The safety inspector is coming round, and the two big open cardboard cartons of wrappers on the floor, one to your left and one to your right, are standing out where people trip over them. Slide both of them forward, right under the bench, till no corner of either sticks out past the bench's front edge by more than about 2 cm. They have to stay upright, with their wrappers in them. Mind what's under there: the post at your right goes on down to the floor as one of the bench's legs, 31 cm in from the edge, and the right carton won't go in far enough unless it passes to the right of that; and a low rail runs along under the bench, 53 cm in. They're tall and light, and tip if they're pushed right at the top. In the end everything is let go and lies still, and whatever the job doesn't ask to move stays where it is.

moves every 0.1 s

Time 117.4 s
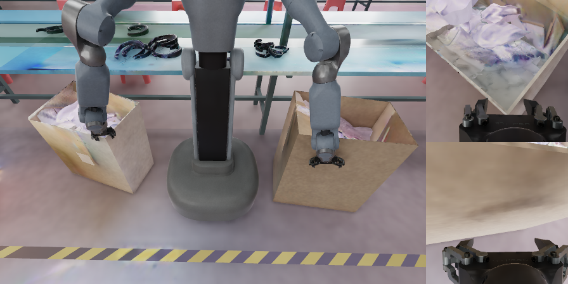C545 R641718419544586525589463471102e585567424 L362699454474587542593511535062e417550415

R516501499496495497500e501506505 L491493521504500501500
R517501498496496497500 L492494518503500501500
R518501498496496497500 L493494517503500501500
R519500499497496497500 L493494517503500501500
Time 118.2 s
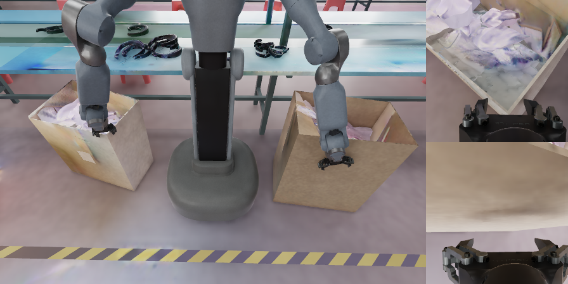C545 R652719418546586522589456484102e588572430 L361698459474586544593509537062e417550415

R517500500 L493495515
R519499500 L493495515
R518498501 L493495514
R517498504 L494495510
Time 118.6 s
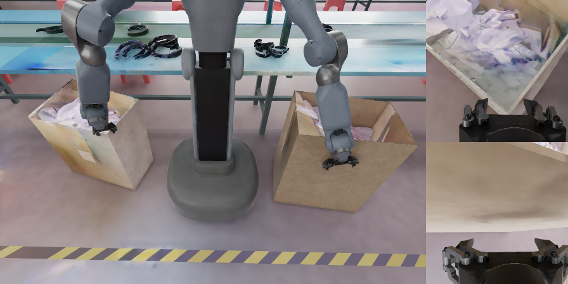C545 R658719419546586522589456485102e590575433 L361698460474586544593509537062e416550415

R515499508 L495496506
R515499511 L496497503
R513499509 L497497501
R510499509 L498502498502501501500
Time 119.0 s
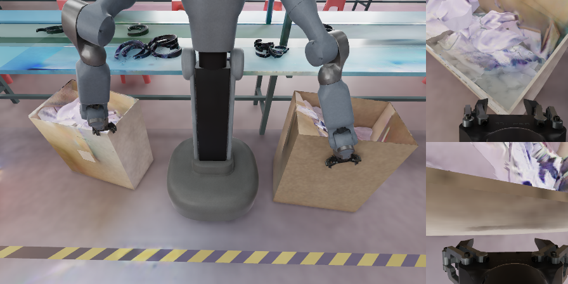C545 R662719422546586522589456485102e592575435 L361697461474585546593509536062e417551415

R508499509 L500507494503501502500
R507498511 L501510490
R506498509e498499498 L502509489
R505499509e497500498 L501510493501500500500
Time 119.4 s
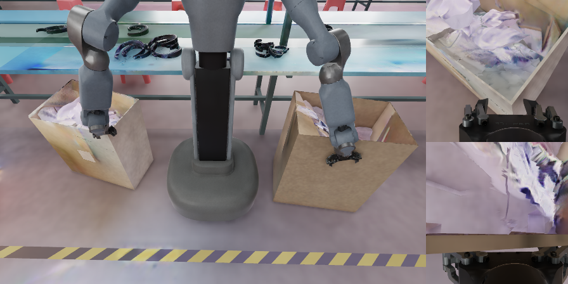C545 R664719424546586521589456486102e592574435 L361700458472583548593510536061e418555416

R504499509 L501513496502501500500
R504499513 L501515494502501501500
R504499515 L501513494
R505499521502499499500 L502512495501500500500
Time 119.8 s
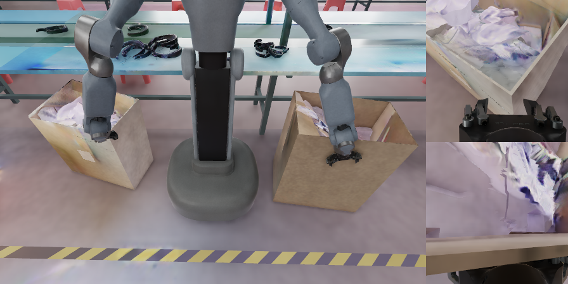C545 R664719424546587520589456485102e592574434 L361705457472582551593510535061e419560418

R506499526503498499500 L500511498
R506500530504498499500 L500511497501500500500
R506499531504499499500 L500509497
R505500531504499499500 L500507497
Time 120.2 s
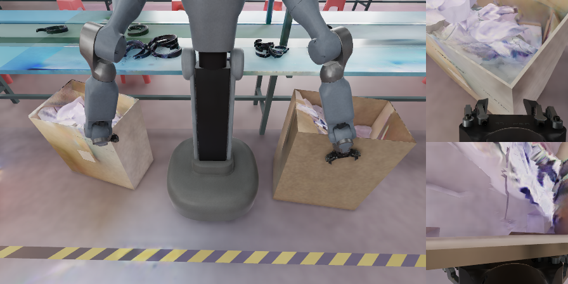C545 R665719429547586520588455486103e593573433 L361709456472581552593510535061e419566421

R506499531504499499500 L500505499
R506499528503499499500 L500504500501501500500
R505499527504499499500 L500504500
R505499526504499499500 L500505498
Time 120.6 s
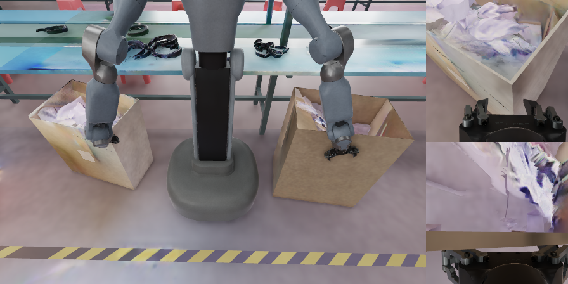C545 R665719434547585522588455486103e594572434 L361711456472580553593510535061e419568423

R505499524503499499500 L500504499
R505499525503499500500 L500504500
R505498525504498500500 L500504500
R504498524504498500500 L500504501501500500500e505508504
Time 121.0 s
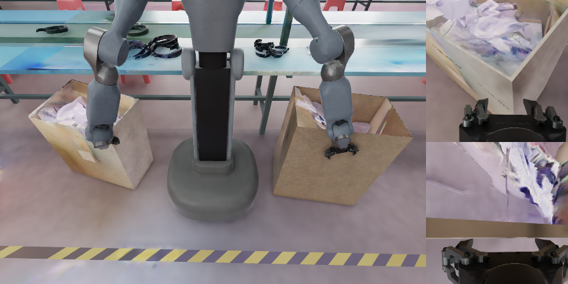C545 R666719437547585522588455486103e594572434 L361713456472580553593510535061e419570424

R504499520503499499500 L499502500e505506503
R504499521503499499500 L498502499
R503499522503499500500 L498503499
R503499521503499500500 L499504501
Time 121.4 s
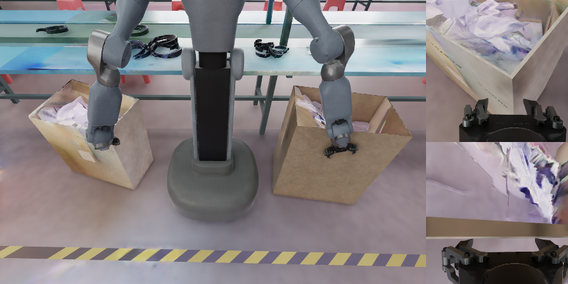C545 R666719439548585523588454486103e594572434 L361714456472580554593509535061e420572425

R504499521504499500500 L499503500
R504499520503499499500 L500503500
R504499521503499499500 L500504500
R503499522503499500500 L499504501
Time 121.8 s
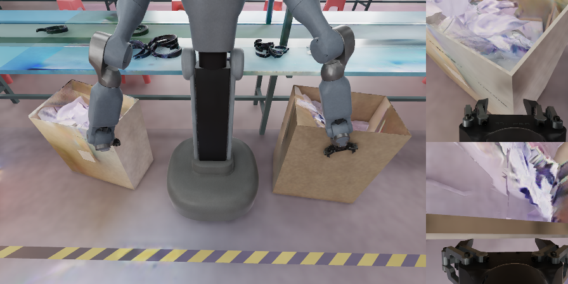C545 R667719440548585523588454486103e595572434 L361716456472580554593509535061e420574427

R503499522504499500500 L499504501500501501500
R504499522504499500500 L499504501
R503499518503499500500 L499504500
R503499514 L499504499
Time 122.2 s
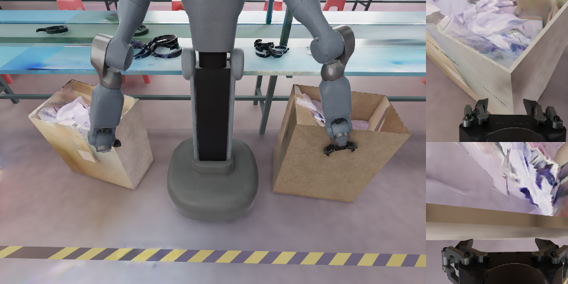C545 R667719442548585524588454486103e595572434 L361717456471579554593510535061e420576428

R503498512 L499504500e503507505
R503498512 L499502500e503505503
R503498512 L498500499
R503498512
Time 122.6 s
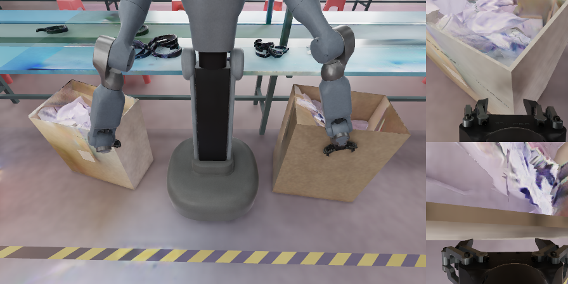C545 R667719442548585524588454486103e595572434 L361718457471579554593510534061e421578429

R503499512
R503499511
R502499508
R502499506
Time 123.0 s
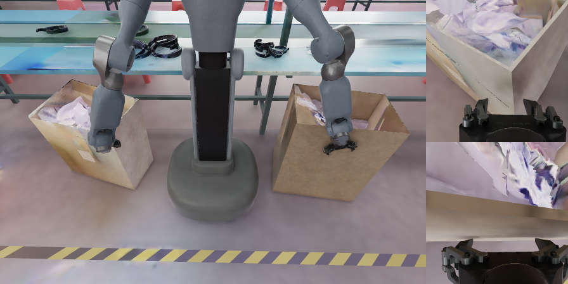C545 R667719444547584525588455486103e595572435 L361718456471579554593510534061e421578429

R501499505
R501500504
R501500504
R501500503
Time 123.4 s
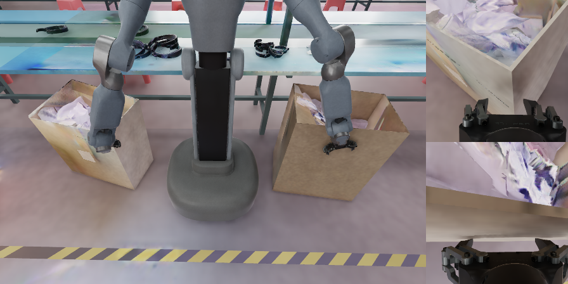C545 R667719445547584526588455486103e595572435 L361718456471579554593510534061e421578429

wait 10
R501500505 L501500506503497494500
R502500508 L502500511505495489500
R503500513 L496498515503497494500
R503500516502499499500 L493497515501499498500
